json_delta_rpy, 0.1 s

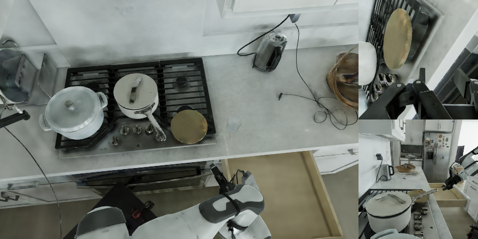R 490 -86 80, 44 74 -51, 0 -56 -83, 43. Camera 195 -135 1050, 35 29 -89, 64 -77 0

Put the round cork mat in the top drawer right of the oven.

{"arm": {"position": {"x": -0.4, "y": 12.9, "z": 3.4}, "rotation": {"roll": 2.2, "pitch": 0.3, "yaw": -2.2}}}
